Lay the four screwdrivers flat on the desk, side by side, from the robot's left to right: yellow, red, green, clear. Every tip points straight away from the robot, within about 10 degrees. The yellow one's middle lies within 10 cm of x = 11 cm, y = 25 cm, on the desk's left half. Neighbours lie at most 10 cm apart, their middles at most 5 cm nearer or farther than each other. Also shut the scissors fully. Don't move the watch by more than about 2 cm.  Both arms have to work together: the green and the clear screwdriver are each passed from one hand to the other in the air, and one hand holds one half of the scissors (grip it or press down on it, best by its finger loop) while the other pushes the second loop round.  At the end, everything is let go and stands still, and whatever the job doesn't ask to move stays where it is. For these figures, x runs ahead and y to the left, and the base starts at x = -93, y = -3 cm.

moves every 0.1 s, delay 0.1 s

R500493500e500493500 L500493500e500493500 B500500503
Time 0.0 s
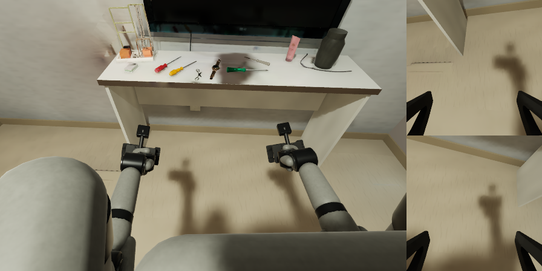C546 R581661383512568573598479504089e573604267 L439660380483566573597523502089e454605264

R501485500e500486500 L498484500e500486500
R501479501e500480500 L498478500e500480500
R500477501e500478501 L498477501e500478500
R501477500e500478500 L498477501e500478500
R501477500e500478500 L499476501e500478500
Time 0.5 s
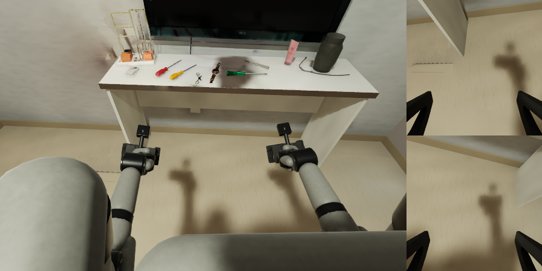C546 R581658384511568573598479504089e573603268 L439658381483566573597523502089e454603265

R501477501e500478500 L499477500e500479500
R501477501e500478500 L499477500e500479500
R500476501e500478500 L499477500e500478500
R501476501e500478500 L498477500e500478500
R501476501e500478500 L498476501e500478500
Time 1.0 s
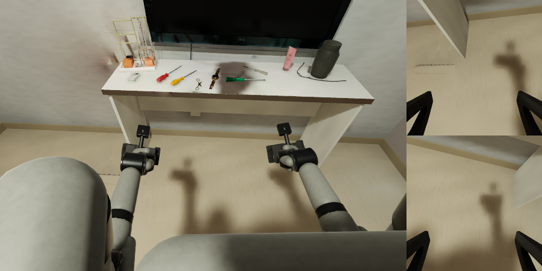C546 R582660387512568573598479504089e574604271 L440659384483566573597523502089e455605268

R500476501e500478500 L499476501e500478500
R501476501e500478500 L499476501e500478500
R501476501e500478500 L499476500e500478500
R501477501e500478500 L499477500e500478500
R501477501e501478500 L498477501e500478500
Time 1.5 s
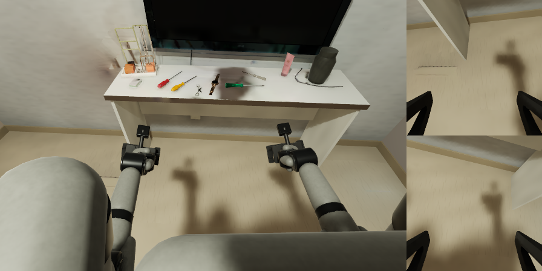C545 R583655386513568572598479503089e574601270 L441655385484566573597523500089e455601268

R501480501e501481500 L498480501e500481500
R501487500e500488500 L499487500e500488500
R501493500e500494500 L499493500e500494499
R500496501e500498500 L498496500e500498500
R500497501e500499501 L498497500e500499500
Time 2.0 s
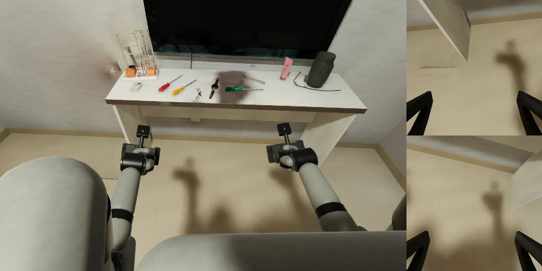C546 R579659384512568573598479504089e571603268 L438658382484566573597523501089e451603265

R501497501e500499500 L499498501e500499500
R501498501 L499498501
R500498501 L499497500
L499498500
hold
R496497498499497500460 L496495497498503499460
R492495496498494499460 L492493492496505499460
R485494493497488499461 L483487486493509498472
R480496488495484499482 L477485480490512497492
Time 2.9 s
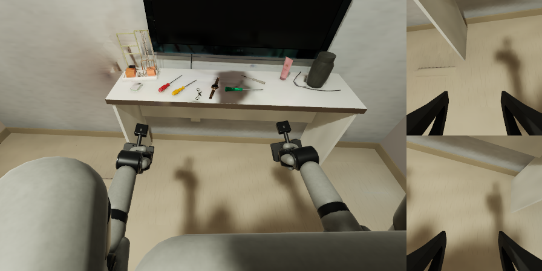C546 R576656384506568573597478512039e574602267 L436655379491570571598520493045e445601264

R479495486494482499500 L470481477488513497500
R479493486495481499500 L471480476488514497500
R478492486495481499500 L472479476488515497500
R478492486494481499500 L472478477488515497500
R478491488494481499500 L473480478489514497500
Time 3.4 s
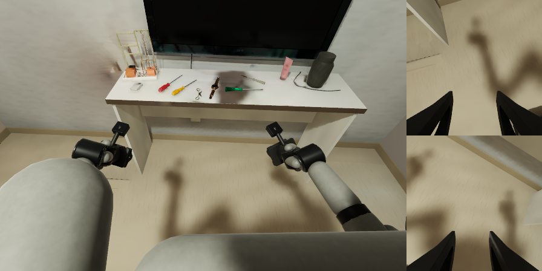C546 R564653376484575565587479545035e585598264 L423648366513584553593507465045e426590259

R479488490495481499500 L474478481490513498500
R479488489495481499500 L481483486493510498500
R478489488495481499500 L486487491495507499500
R478489489495481499500 L493494495497503499500
R477487490496481499500 L497497498
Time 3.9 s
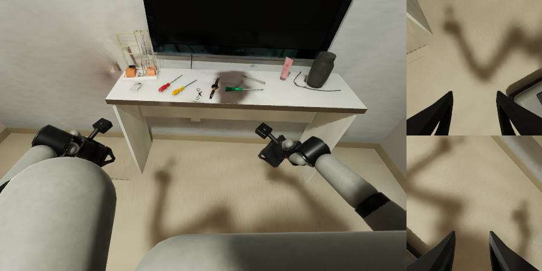C546 R553649370466581548567485572035e595589267 L414640360522589540587500451045e415579257

R479486491497481498500
R479487491497481498500
R479488490496481499500
R479488490496481499500
R481488491496481498500
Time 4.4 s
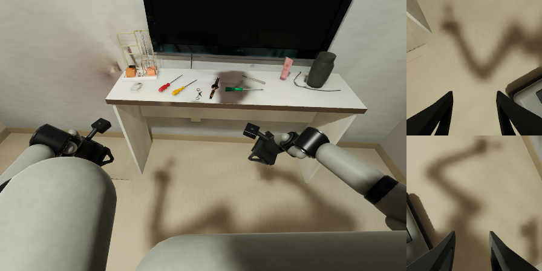C546 R540643364453584529539491592035e599580273 L415640360523589540587500451045e415578257

R481489490496481498500
R480488490496481498500
R479489490496481499500
R480489491496483499500
R479489492497484499500
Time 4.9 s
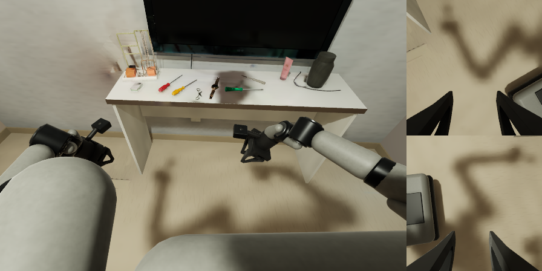C546 R531639358450586505508498600035e599574279 L415640360523589540587499451045e415578257

R484491494498487499500
R489494496498491500500
R495497498499495500500
R498499499
hold
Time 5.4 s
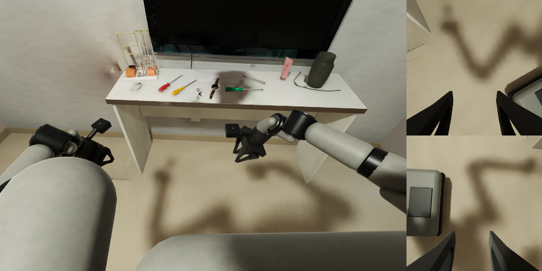C546 R526636356449586497495500600035e597572283 L415640360523589540587499451045e415578258

hold
hold
B505499500
B510498500
B515497500
B518496500
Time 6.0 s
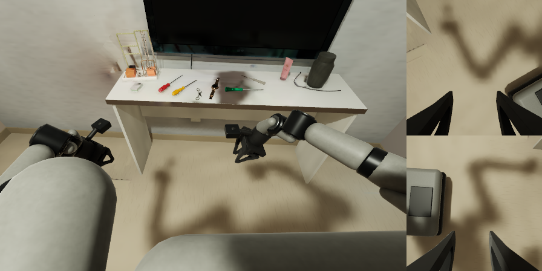C546 R528638357450586496493501600035e599574285 L417642360523589540588499452045e418579257

B519496500
B519495500
B519495500
B519495500
B519495500
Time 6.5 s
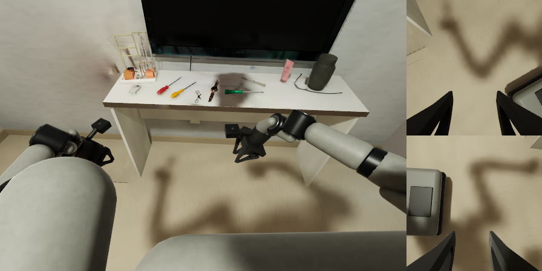C546 R531640356450586496492501600035e602576284 L419644359523589541588499452045e421581256

B519496500
B519496500
B519496500
B519495500
B519495500
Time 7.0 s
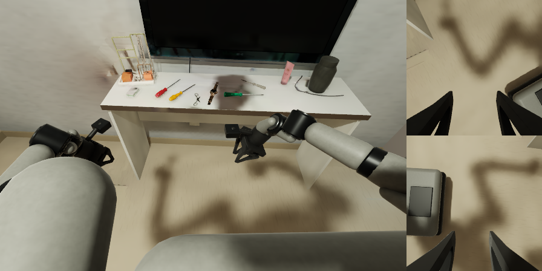C546 R525636359450586496493501600035e596571286 L414640362523589540587499451045e414577260

B519495500
B518495500
B518496500
B518496500
B519496500
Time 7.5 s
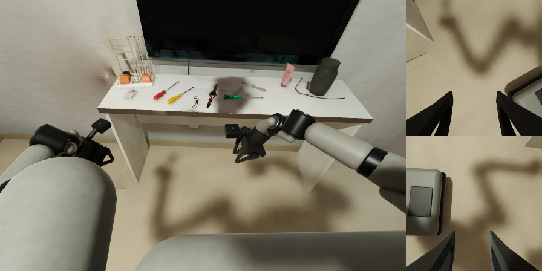C546 R531638357450586496493501600035e602573284 L420641361523589540587499451045e420579259

B519495500
B519495500
B519495500
B519495500
B519496500
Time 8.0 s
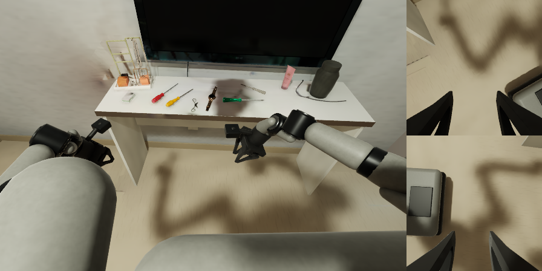C546 R525640356450586496493501600035e596575283 L414644359523589540588499452045e415581257

B519496500
B519496500
B519495500
B519495500
B519495500
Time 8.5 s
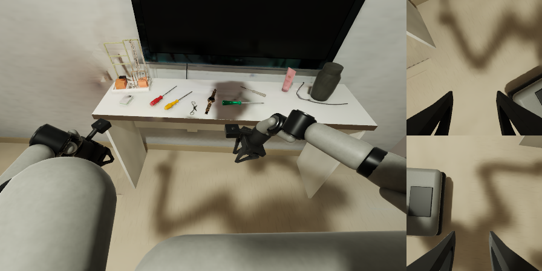C545 R530633359450586496492501600035e601568287 L419636362523589540588499452045e420574259

B519495500
B519496500
B519496500
B519496500
B519495500
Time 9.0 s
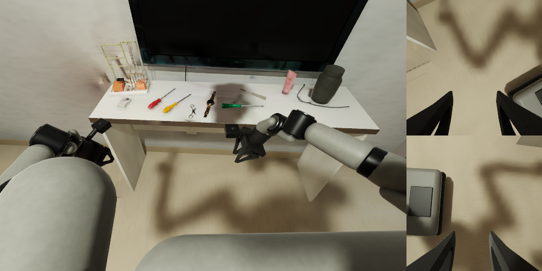C546 R528634361450586496492501600035e600569289 L417638364523589540588499452045e419575261

B519495500
B519495500
B519495500
B518496500
B518496500
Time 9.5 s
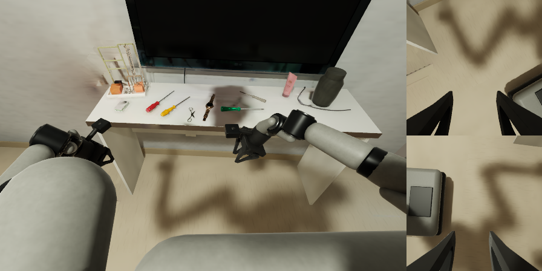C546 R527639357450586496493501600035e599574285 L416642360523589540588499452045e417580258

B518496500
B519495500
B519495500
B519495500
B519495500
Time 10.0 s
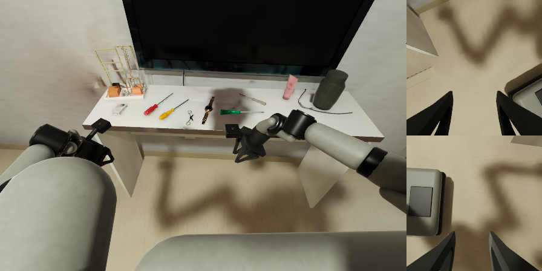C545 R524637362450586496492501600035e596572289 L413641364523589540588499452045e415578262

B519496500
B519496500
B519496500
B519495500
B519495500
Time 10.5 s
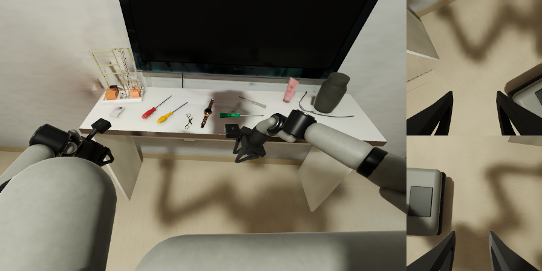C547 R528640357450586496493501600035e600576285 L417644360523589540588499452045e418581257

B519495500
B519495500
B519495500
B519496500
B519496500
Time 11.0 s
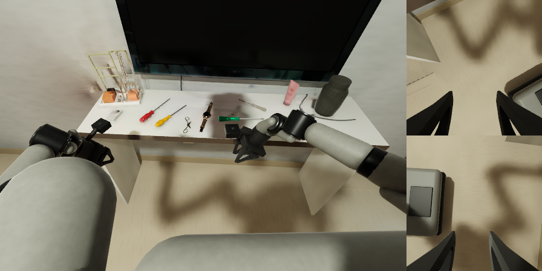C546 R529640360450586496493501600035e600576288 L417644363523589540588499452045e418581260

B519496500
B519495500
B519495500
B519495500
B519495500
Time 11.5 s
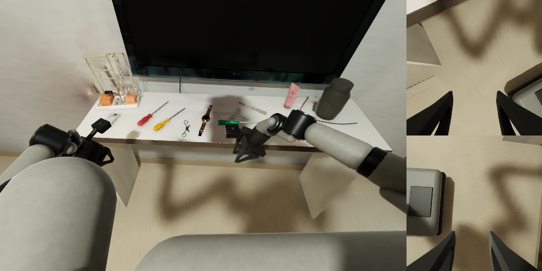C546 R527639357450586495491501600035e599574285 L416642358522589541588499453045e418580256

B519496500
B518496500
B518496500
B518495500
B519495500
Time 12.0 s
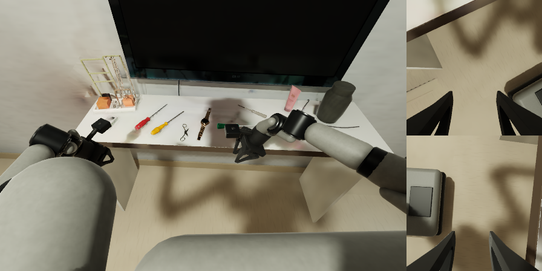C545 R528636359450586496492501600035e599571286 L416639361523589540588499452045e418577259

B519495500
B519495500
B519496500
B519496500
B519496500
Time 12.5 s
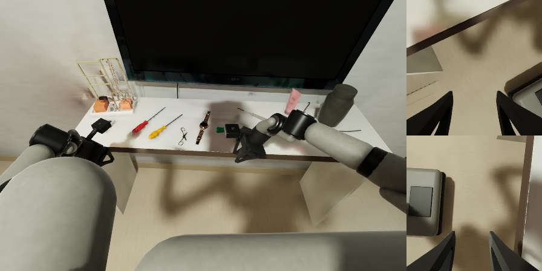C547 R528638355450586496492501600035e599573283 L416642358523589540588499452045e418579255

B519495500
B519495500
B519495500
B519495500
B519496500
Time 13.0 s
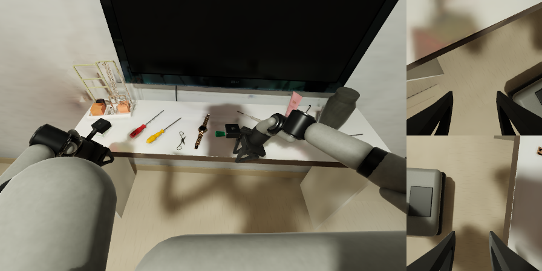C546 R529640357450586496492501600035e601575285 L418643360523589540588499452045e419581258

B519496500
B519496500
B519495500
B519495500
B519495500
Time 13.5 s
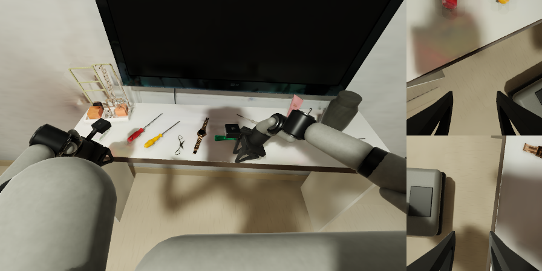C545 R527640358450586496493501600035e599575286 L416643361523589540588499452045e417581259

B519495500
B519495500
B519496500
B519496500
B519496500
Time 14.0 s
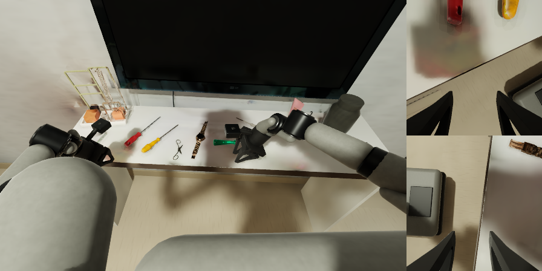C546 R529638356450586495492501600035e601573284 L418642358523589541588499453045e420579255

B519495500
B519495500
B518495500
B518495500
B518496500
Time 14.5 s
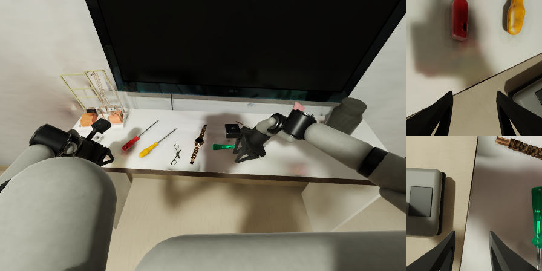C545 R527636360450586496493501600035e598572287 L416640363523589540587499451045e416577261

B519496500
B519496500
B519495500
B519495500
B519495500
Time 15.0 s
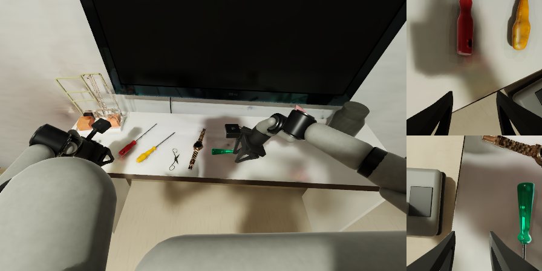C546 R527635358450586495492501600035e599571286 L416639360523589541588499453045e417577257

B519495500
B519496500
B519496500
B519496500
B519495500
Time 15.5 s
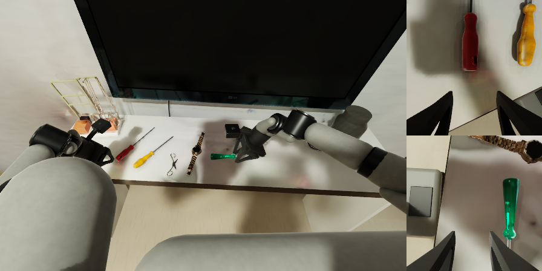C546 R526633360450586495492501600035e598568287 L415636362523589541588499452045e417574259

B519495500
B519495500
B519495500
B519496500
B519496500
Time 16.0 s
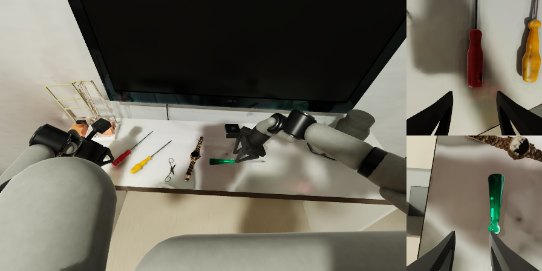C546 R526634358450586495492501600035e598570286 L415638360523589541588499453045e417575258

B519496500
B519495500
B519495500
B519495500
B514496500
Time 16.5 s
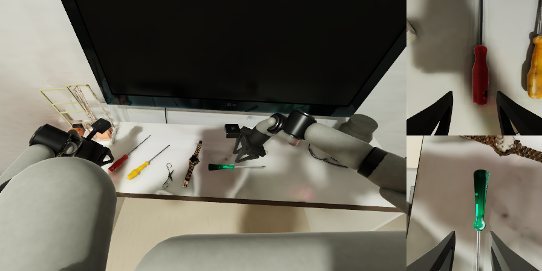C546 R528639357450586496493501600035e600574283 L417642360523589540588499452045e418580257

B509498500
hold
hold
hold
hold
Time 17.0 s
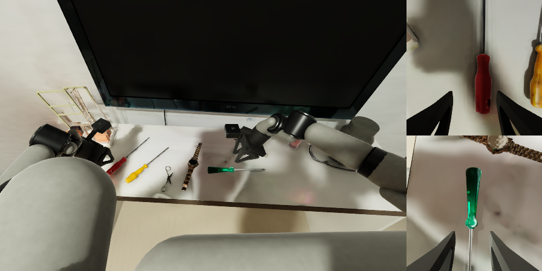C547 R526638352450586496492501600035e598574280 L415642355523589540588499452045e417580252

L504505501
L508511502501501500500
L511520502
L510525502501502501500
L506524501
L501519502
